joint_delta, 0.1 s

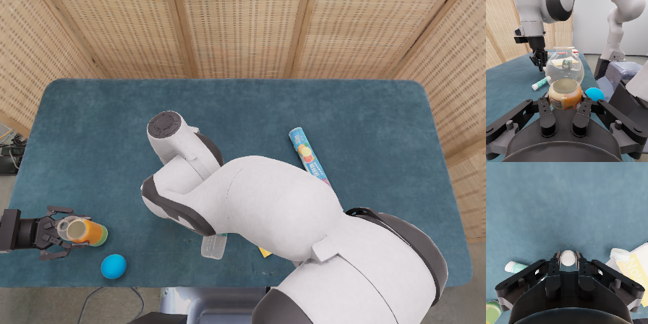R joints 21 39 19 -104 -16 138 7, 493 161 38, -4 0 -100, -6 -100 0, 29. L joints 38 28 17 -129 -46 88 123, 311 413 94, 16 -92 -35, -99 -17 0, 56. Camera 251 -15 857, 35 2 -93, 8 -100 0

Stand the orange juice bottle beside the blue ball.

R523523480514477523527472 L502504498504502496501460
